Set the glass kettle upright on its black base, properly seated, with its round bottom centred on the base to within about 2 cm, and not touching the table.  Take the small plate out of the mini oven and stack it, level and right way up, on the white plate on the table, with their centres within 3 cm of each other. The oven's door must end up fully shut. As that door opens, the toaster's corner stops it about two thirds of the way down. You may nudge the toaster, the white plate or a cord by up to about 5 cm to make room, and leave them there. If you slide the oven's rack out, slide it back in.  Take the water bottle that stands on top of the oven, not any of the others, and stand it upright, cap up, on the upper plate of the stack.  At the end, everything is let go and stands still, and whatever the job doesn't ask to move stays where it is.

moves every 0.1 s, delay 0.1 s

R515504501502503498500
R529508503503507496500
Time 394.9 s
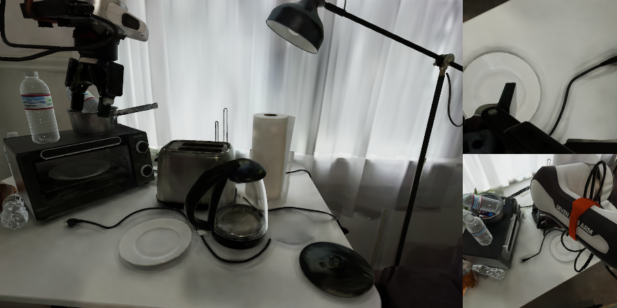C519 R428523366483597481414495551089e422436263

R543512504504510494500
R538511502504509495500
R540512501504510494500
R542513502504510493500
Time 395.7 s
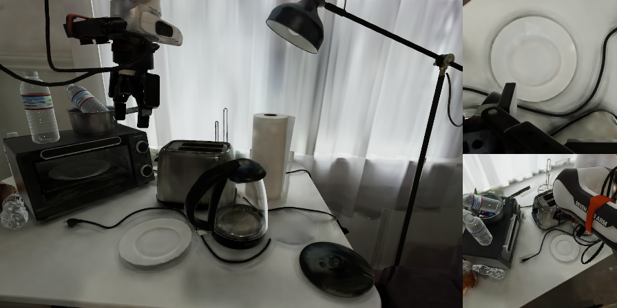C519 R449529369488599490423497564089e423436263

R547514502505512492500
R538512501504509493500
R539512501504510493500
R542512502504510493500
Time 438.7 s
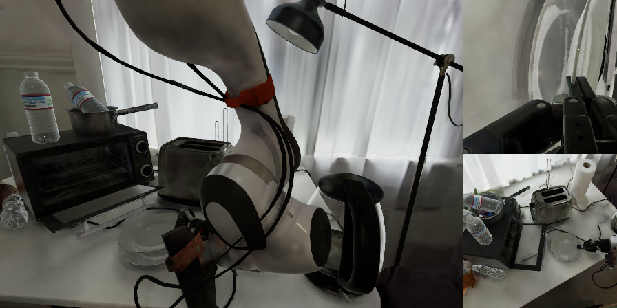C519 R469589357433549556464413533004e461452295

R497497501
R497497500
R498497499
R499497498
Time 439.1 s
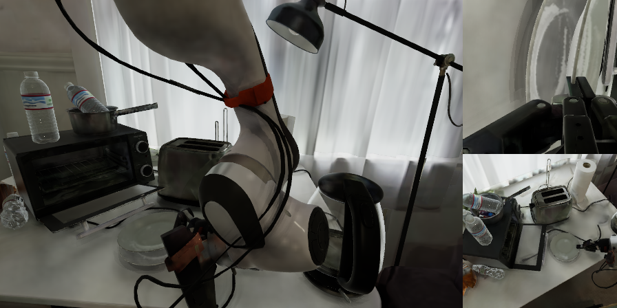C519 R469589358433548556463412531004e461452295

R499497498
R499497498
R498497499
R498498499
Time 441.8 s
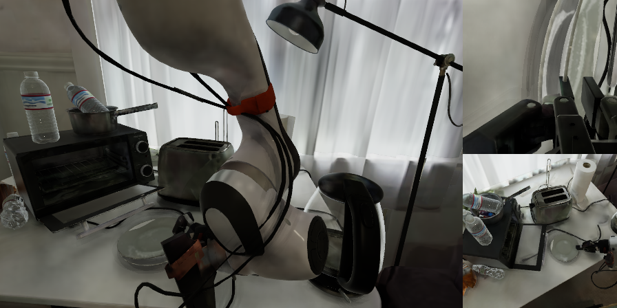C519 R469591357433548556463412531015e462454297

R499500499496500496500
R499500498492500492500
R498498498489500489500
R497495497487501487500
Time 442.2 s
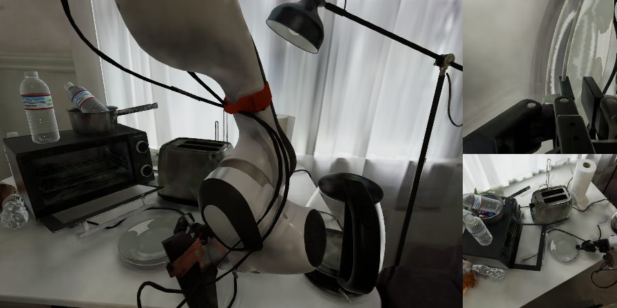C519 R470593358435553554459415533015e461453297

R498493493490501490500
R499491489493501494500
R503482484496501498500
R509475480497502500500
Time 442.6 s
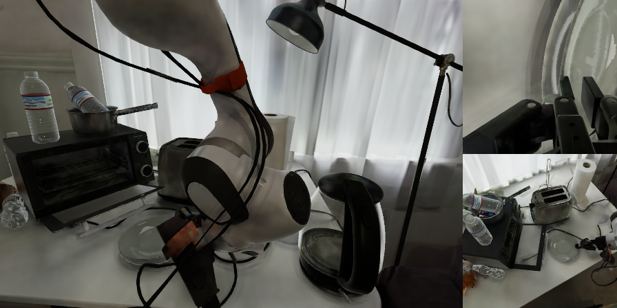C519 R470592359440563549450422539015e455449295

R499467489498502500505
R487461499500502502505
R471468510501501503505
R460478517501501504500
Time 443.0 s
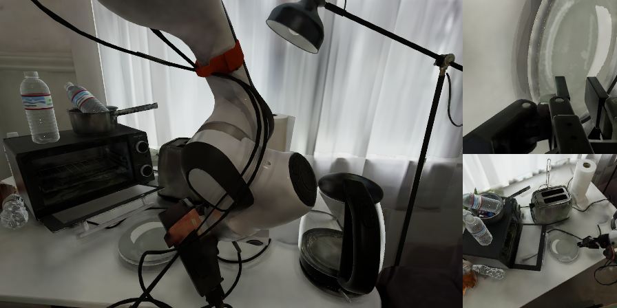C519 R471586359441564549450423540020e452446291

R456489521501501504500
R456496523500502504500
R459500524500502503500
R463501523500503503500
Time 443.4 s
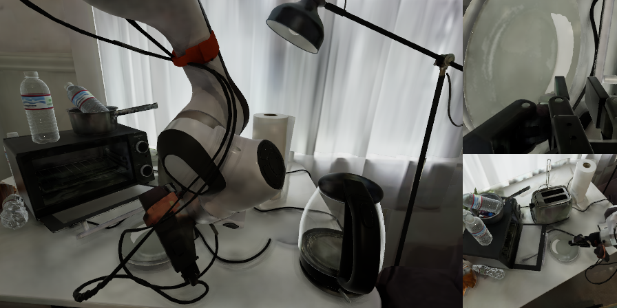C519 R459582367438561550452421537020e447445291

R464502524500503503500
R466504523500503503500
R469505522500503502500
R478505516
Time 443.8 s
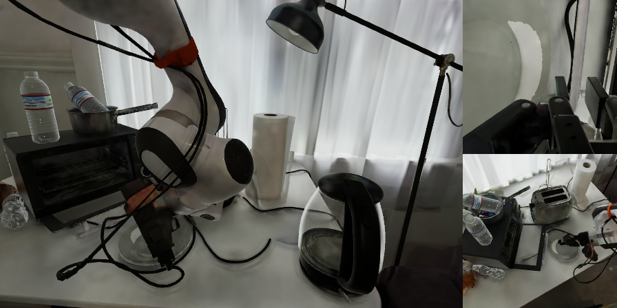C519 R447582375437559551454419536020e445445294

R483508513499502501505
R488509512500502501505
R491511512
R492511511
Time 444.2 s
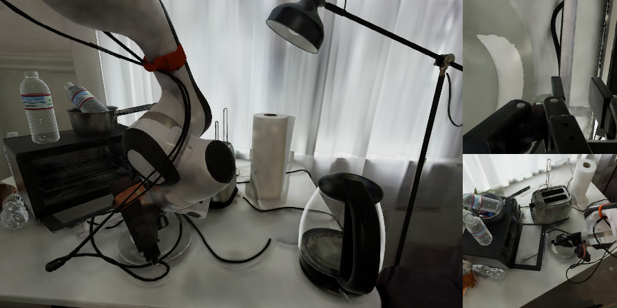C519 R441584379437558551455418537026e443446296

R494511509
R495510508
R496509507
R497508507
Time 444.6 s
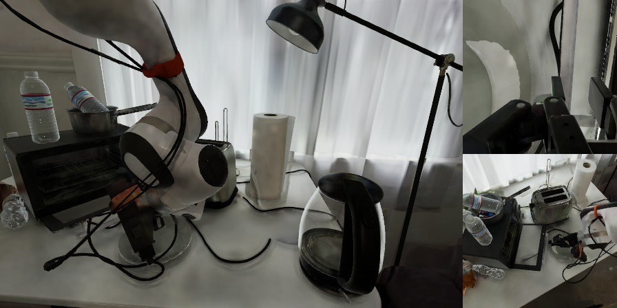C519 R438586382436558551456418537026e444447299

R497508507
R498507506
R499505505
R501504503
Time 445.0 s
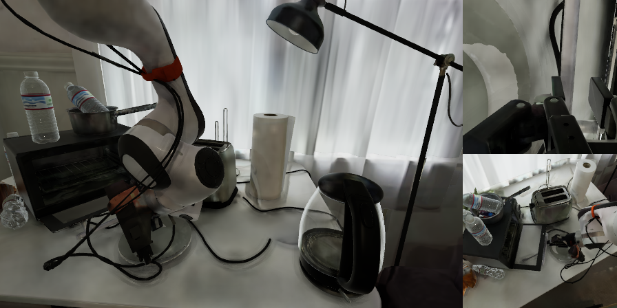C519 R436587383436558551456418537026e444448300

R502503502
R502503501
R502503501
R502502501
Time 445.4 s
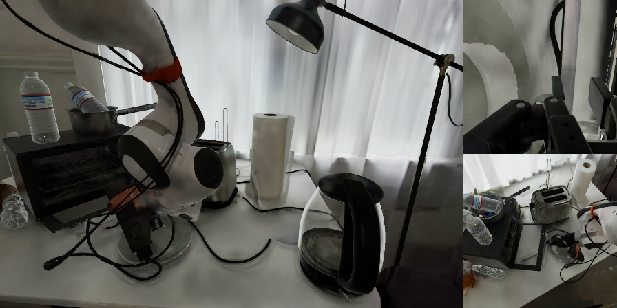C519 R436588384437558552456418537026e444448301

hold
hold
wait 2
R495505504
R490509508
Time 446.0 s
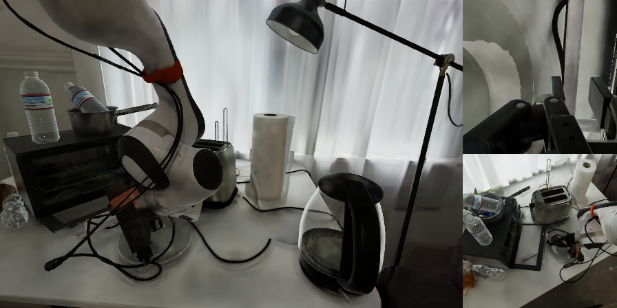C519 R436588384437558552456418537026e444449302

R485514511
R483516513
R488513510
R493507507
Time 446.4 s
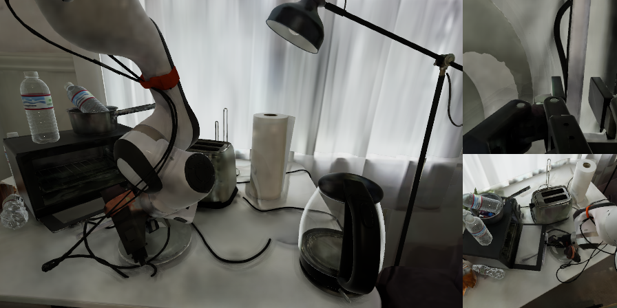C519 R433592387438558552455419537026e444450304

R498494505498500498500
R501484503496500495500
R498467504491500490500
R493452503486500485500
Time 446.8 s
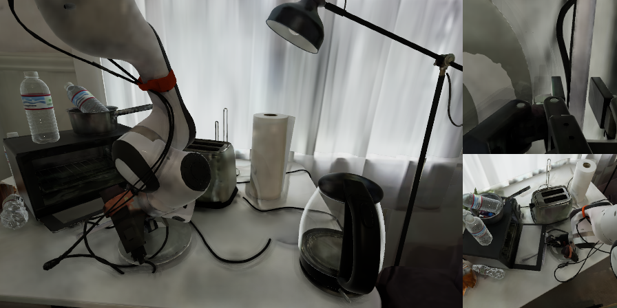C519 R432593389439561551453421539026e442451305

R485439507484500483500
R479430509485500482500
R472432507485501481500
R468438503484501481500
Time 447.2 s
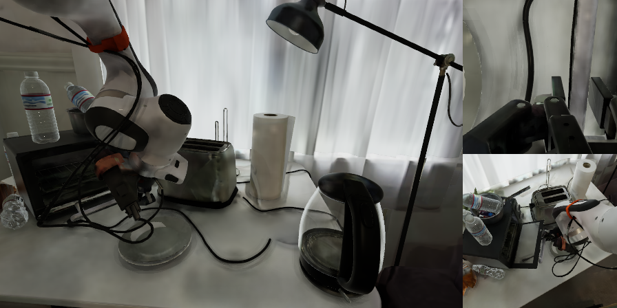C519 R430580393452578539439438550025e433444296

R465447501484502481500
R464454500483502481500
R464460504483503481500
R463464508483503481500
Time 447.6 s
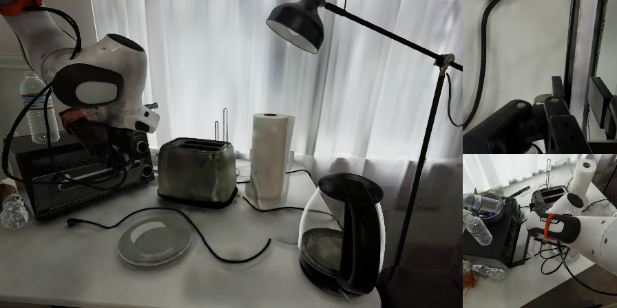C519 R419565396469592525428460557025e426440285

R463471511486503485500
R467477513489503489500
R475485512491503493500
R481493513493502496500
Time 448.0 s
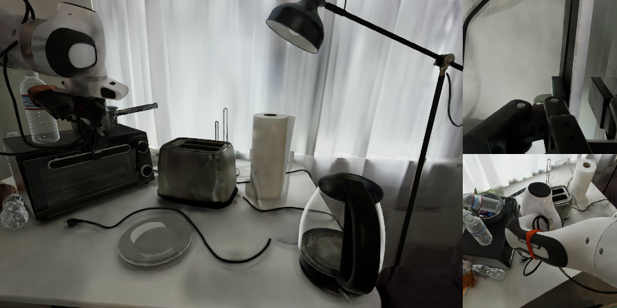C519 R405555401484597516424477561025e423439284

R485498512494502498500
R488501511494502498500
R490503509495502498500
R495504505495501498500
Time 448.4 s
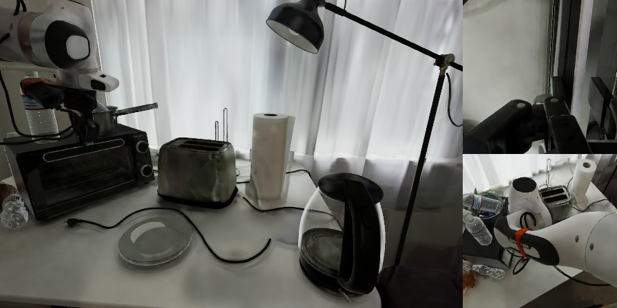C519 R399552406484598515424479562025e423440288

R497504503495501498500
R500504501495501497500
R500504501495501497500
R500504501495502497500
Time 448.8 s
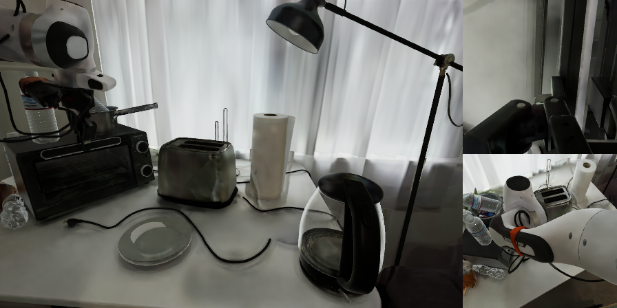C519 R396552408484598514424479561026e423441291

R498503502496502498500
R496503504496501498500
R496503504497501498500
R496503504497501498500
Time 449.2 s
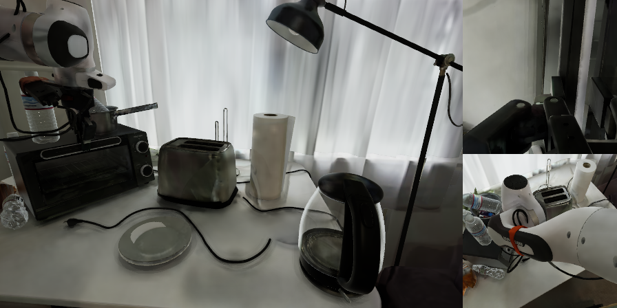C519 R396552408485598513424481562026e423442292

R496503504
R496503504
R496503504
R496503504
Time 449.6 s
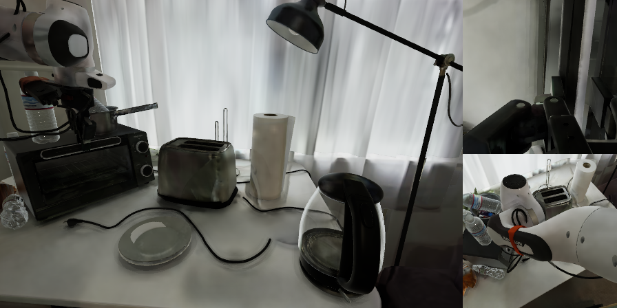C519 R396552408486598512424481562026e423442292

R496503503
R496503503
R496503503
R496503503
R496503503
R496503503
R496503503
R500486500
R503468497
R502448494497501498500
R503433489496501496500
R503427482494502495500
R504426479493502494500
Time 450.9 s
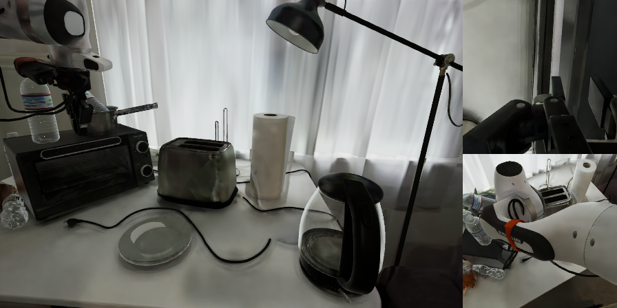C519 R394538409486598512423481561026e422441288

R506428479492503492500
R508430481492503491500
R505432484492503491500
R503433487492503491500
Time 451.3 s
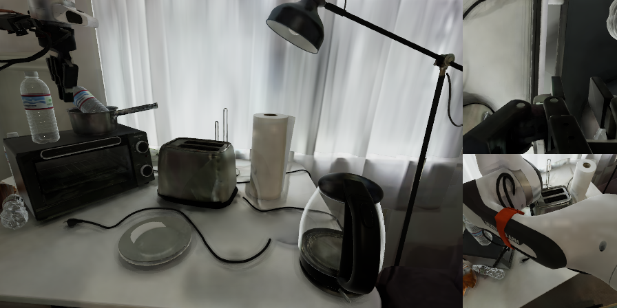C519 R392516405490599508422487562026e421439283

R491439494493503491512
R481444501493503492512
R473462510494503493521
R470479517494503494512
